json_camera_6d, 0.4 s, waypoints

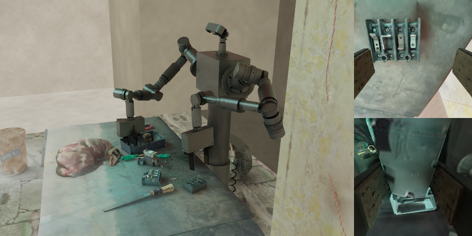R -250 158 1962, 0 94 34, -84 19 -51, 40. L 100 207 1587, 7 97 25, 79 -21 58, 77. Camera 846, 0 -94 -34
{"right": {"position": [-0.250, 0.158, 1.962], "rotation": [0.545, 0.283, -0.789, -0.838, 0.185, -0.513], "gripper": 0.040}, "left": {"position": [0.100, 0.207, 1.587], "rotation": [-0.615, -0.157, 0.773, 0.786, -0.210, 0.582], "gripper": 0.077}}

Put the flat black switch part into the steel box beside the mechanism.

{"right": {"position": [-0.250, 0.163, 1.963], "rotation": [0.546, 0.282, -0.789, -0.838, 0.188, -0.513], "gripper": 0.055}, "left": {"position": [0.100, 0.208, 1.587], "rotation": [-0.616, -0.156, 0.772, 0.785, -0.210, 0.583], "gripper": 0.078}}
